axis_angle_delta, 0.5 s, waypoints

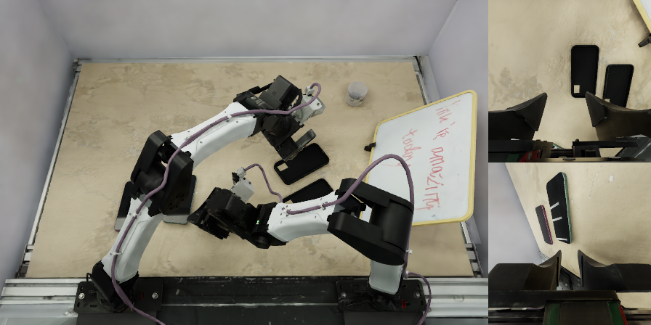R 178 127 45, 49 58 -65, -20 -65 -73, 34. L 385 -96 83, 28 -48 -83, -86 -51 0, 87. Camera -157 11 957, 48 0 -88, 0 -100 0

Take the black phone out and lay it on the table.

right position: -1.6 -1.5 1.6; rotation: -0.54 0.84 0.06 2.5; gripper: 3.4
left position: -0.7 0.7 1.1; rotation: -0.15 0.59 -0.79 1.1; gripper: 8.8
